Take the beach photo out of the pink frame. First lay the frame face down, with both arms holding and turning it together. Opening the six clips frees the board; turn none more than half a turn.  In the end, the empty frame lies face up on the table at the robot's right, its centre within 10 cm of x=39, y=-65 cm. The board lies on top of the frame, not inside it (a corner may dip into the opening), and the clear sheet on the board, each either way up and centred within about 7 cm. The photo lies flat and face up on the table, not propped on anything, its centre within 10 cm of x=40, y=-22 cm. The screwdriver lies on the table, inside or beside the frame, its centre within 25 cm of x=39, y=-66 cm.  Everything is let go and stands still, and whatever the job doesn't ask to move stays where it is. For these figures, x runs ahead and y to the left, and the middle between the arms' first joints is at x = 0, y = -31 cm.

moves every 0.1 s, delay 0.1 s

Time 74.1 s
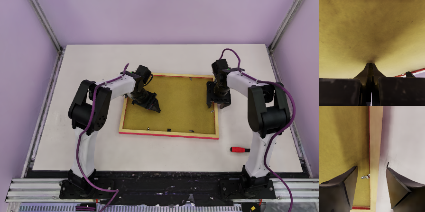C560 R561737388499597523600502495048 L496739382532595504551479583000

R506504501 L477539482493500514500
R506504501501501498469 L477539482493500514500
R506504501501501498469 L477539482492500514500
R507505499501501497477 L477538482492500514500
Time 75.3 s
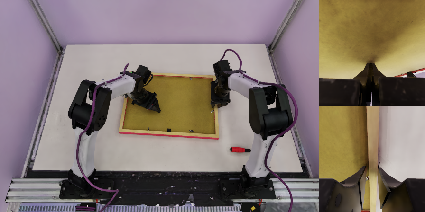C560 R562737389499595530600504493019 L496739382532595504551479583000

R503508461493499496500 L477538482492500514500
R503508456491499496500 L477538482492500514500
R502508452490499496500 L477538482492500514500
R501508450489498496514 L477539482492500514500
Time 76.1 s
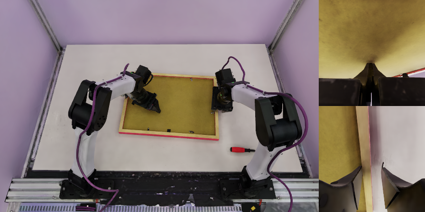C560 R565737383504593538599500489032 L496739382533594503551480584000

R492506450484496501500 L476539484493500515500
R491500453484496501506 L476539485494500515500
R492493455484496502506 L476538485494500515500
R492486460486496502505 L476538486494500514500
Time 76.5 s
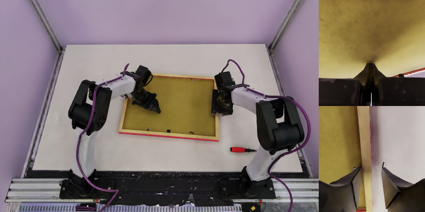C560 R564737377505594533599498490037 L496739381533594503551480584000

R493478468489497502500 L476538486494500514500
R493474479494498502500 L476538486494500514500
R493472489498498502500 L476538486494500515500
R492475496500498502500 L476538485494500515500
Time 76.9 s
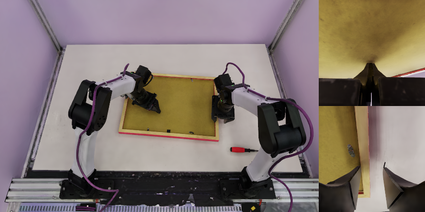C560 R564735369505597523600497491037 L496739381533594503551480584000

R491479499501498503500 L476538486494500514500
R492482500502498503500 L476538486494500514500
R492483500502498503500 L476538486494500514500
R492483501502498503500 L476538486494500514500
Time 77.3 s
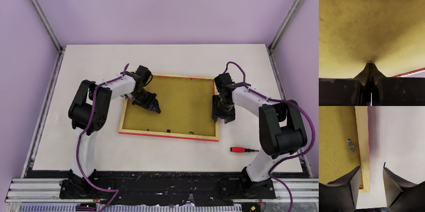C560 R564734368505598522600497491037 L496739381533594503551480584000

R492483501502498503500 L476538486494500515500
R492484502502498502500 L476538485494500515500
R494489502 L476538486494500515500
R497496500 L476538486494500514500
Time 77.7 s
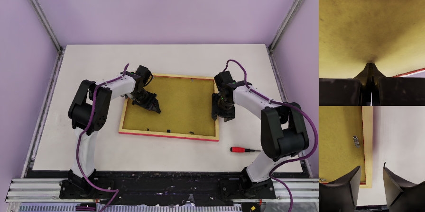C560 R562729369502597524600500493037 L496739381533594503551480584000

L476538486494500514500
R501502499 L476538486494500514500
R501502500 L476538486494500515500
R501502500 L476538486494500514500
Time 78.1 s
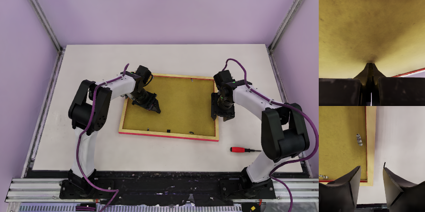C560 R562729368502597523600500493037 L496739381533594503551480584000

R501502501 L476538486494500514500
R501502501 L476538486494500514500
R501502501 L476538486494500514500
L476539485494500515500
L476538486494500515500
L476538486494500515500
L476538486494500514500
L476538486494500514500
L476538486494500514500
L476538486494500515500
L476538486494500514500
L476538486494500514500
L476538486494500514500
L476538486494500515500
L476538486494500515500
L476538486494500514500
L476538486494500514500
R497497504 L476538486494500514500
R495495509 L476538486494500514500
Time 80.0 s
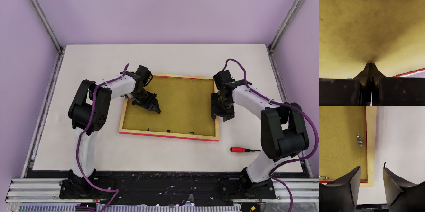C560 R562729368502597523600500493037 L496739381533594503551480584000

R489490521502494499500 L476539485494500515500
R484487529503488498500 L476538485494500515500
R479486536505475496500 L476538485494500514500
R478488540506465494500 L476538486494500514500
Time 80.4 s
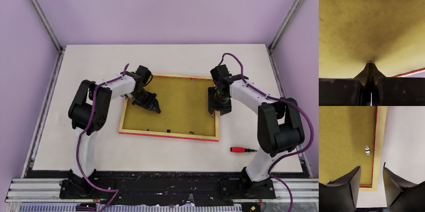C560 R558727376500596527600500499037 L496739381533594503551480584000

R478491541507455491500 L476538486494500514500
R478493542508449490500 L476538485494500515500
R476493543510444491500 L476538485494500515500
R474492546511442491500 L476538485494500514500
